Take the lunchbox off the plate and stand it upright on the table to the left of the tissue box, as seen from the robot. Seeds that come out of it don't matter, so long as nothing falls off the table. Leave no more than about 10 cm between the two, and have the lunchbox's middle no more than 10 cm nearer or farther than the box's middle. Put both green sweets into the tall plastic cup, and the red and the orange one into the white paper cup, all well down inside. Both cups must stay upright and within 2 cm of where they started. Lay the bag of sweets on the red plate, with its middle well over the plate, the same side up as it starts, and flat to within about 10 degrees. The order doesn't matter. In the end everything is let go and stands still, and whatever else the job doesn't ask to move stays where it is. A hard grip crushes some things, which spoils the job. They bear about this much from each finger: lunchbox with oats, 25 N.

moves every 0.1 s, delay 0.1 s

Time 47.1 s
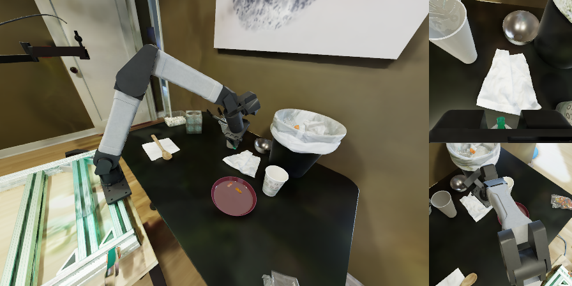C534 R527592383534582546581499442009

R488454533507508494500
R488453533507508493500
R491450537508509492500
R492447542509510492500
R497452544508510493500
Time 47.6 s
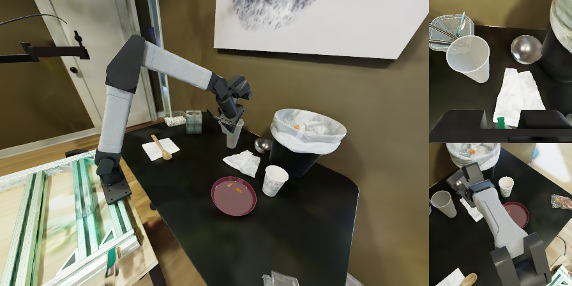C534 R524581398541577549578499437009

R503453544507510493500
R512458543506510492500
R514472542504510495500
R514490540501510499500
R514499539500510501500
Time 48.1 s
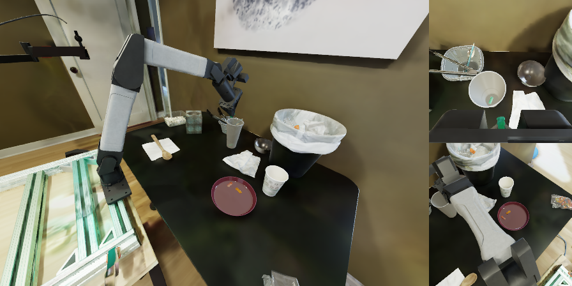C534 R525570416549570551573499432009

R515497540501510500500
R517491540502509499500
R516496536502508498500
R516505532502507497500
R511516521501506499500
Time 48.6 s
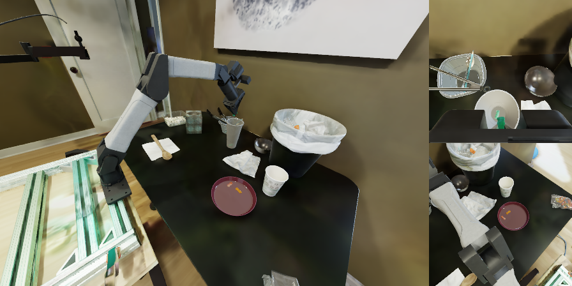C534 R531574432551572547568499427009

R508520514500505499500
R507515510501504499500
R505509509501503498500
R503509508
R501511507
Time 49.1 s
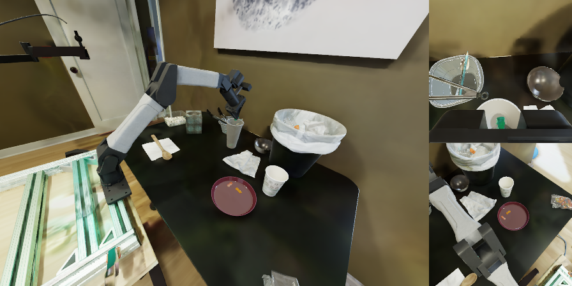C534 R535582436553572545566499424009

R499513506
R498514505
R498513505
R498513505
R498512506
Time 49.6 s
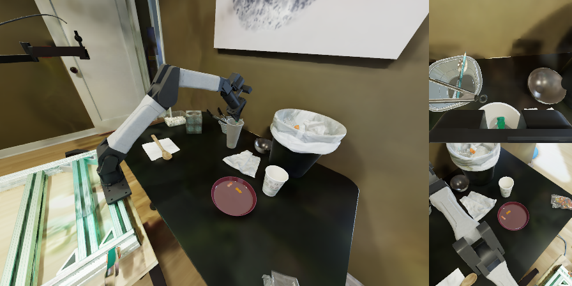C534 R537586437554571545565498424009

R497510505
R496507504
R496504504
R496503504
R496502504
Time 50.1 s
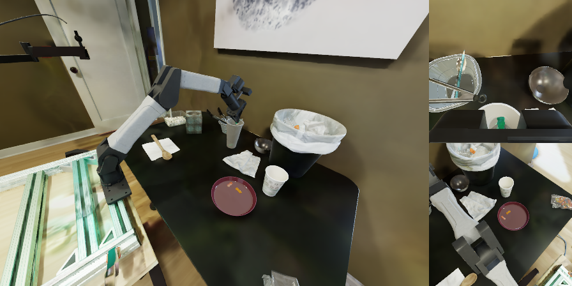C534 R537588437554571545565498424009

R496503504
R496502504
R497502502
hold
hold
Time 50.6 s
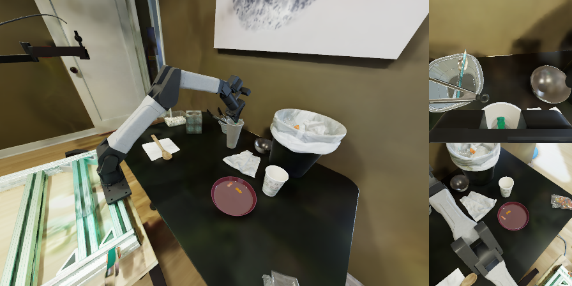C534 R536588438554572544565499424009

hold
hold
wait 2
R501497500501500500513
R502494501501500500513
R501479500502500498515
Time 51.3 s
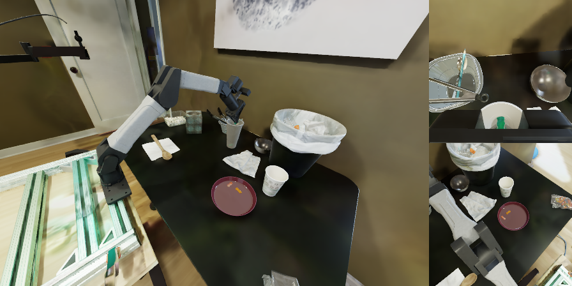C534 R536589438554572544564499423024

R500464500503499497500
R490446492503500497500
R481427484504500495500
R485428487506500494500
R487437481505499495500
